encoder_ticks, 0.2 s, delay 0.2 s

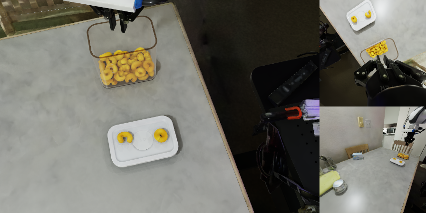R joints -21 22 -17 -108 12 126 74, 506 -360 192, 2 7 -100, 87 -50 -2, 21. Camera 554 161 819, -12 -43 -90, -96 27 0
1805,2294,1858,821,2188,3485,2889,21

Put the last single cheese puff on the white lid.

1801,2314,1859,848,2194,3466,2895,21
